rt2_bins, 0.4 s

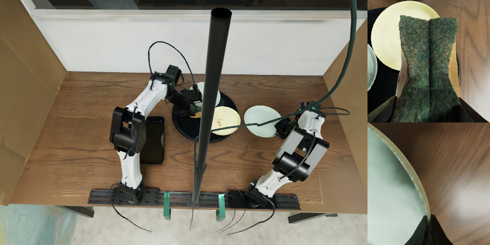R 280 -385 110, 26 17 -95, -80 -52 -31, 3. L 349 8 191, -2 -66 -75, -100 0 2, 49. Camera -196 32 959, 53 2 -85, 3 -100 0

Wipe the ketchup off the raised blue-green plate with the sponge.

0 127 93 116 129 128 118 255 128 128 128 128 128 128 136
